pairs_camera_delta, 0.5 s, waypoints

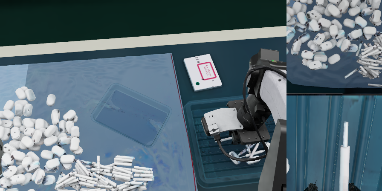R 219 99 843, -11 54 84, -19 -84 51, 23. L -260 82 524, -4 7 100, 100 -8 4, 94. Camera 805, 0 -51 -86

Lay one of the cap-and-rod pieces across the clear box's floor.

R: position x=-3 y=+0 z=+12 rotation rx=+0.7 ry=+0.5 rz=+0.1 grip=-1 | L: position x=+0 y=+0 z=+0
